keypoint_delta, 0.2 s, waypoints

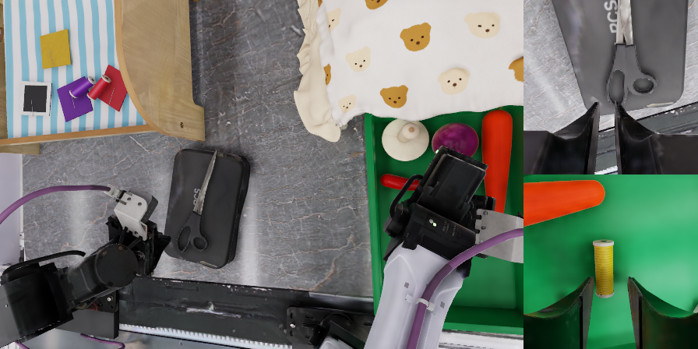R 133 643 -76, 52 85 -10, -13 -4 -99, 37. L -369 552 -121, 14 91 39, 94 0 -34, 14. Camera 675, -29 96 0, 96 29 0

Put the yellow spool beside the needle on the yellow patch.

R499502504503499509502501500 L491480502498500499507500497
